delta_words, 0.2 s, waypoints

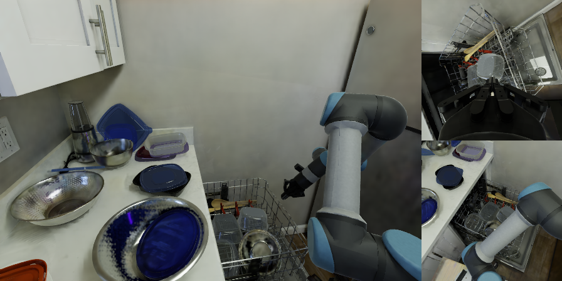R 383 681 826, -54 84 12, 82 55 -18, 1. Camera 534, 0 41 91, 100 -1 0

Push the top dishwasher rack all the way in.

R right 49 down 80 away 25 tipnear 1 ccw 1 tipright 3 close 1
